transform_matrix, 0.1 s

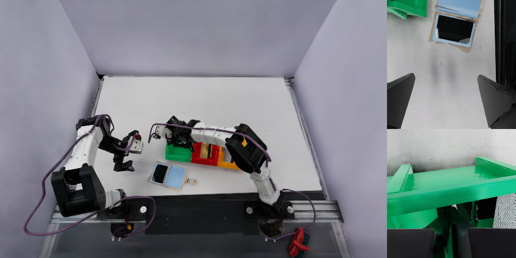R 313 67 24, 31 31 -90, 94 -21 25, 0. L 183 252 137, -3 -68 -74, -100 5 0, 90. Camera -169 17 957, 52 -1 -86, 0 -100 1
right matrix: 0.112 0.944 0.310 0.313 0.929 -0.210 0.305 0.067 0.354 0.254 -0.900 0.024; gripper: 0.000
left matrix: -0.036 -0.999 -0.034 0.183 -0.735 0.049 -0.677 0.252 0.678 0.000 -0.735 0.137; gripper: 0.090

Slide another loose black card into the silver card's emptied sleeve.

right matrix: 0.113 0.943 0.313 0.323 0.930 -0.211 0.301 0.064 0.349 0.257 -0.901 0.024
left matrix: -0.036 -0.999 -0.034 0.183 -0.735 0.049 -0.677 0.253 0.677 0.000 -0.736 0.137; gripper: 0.089
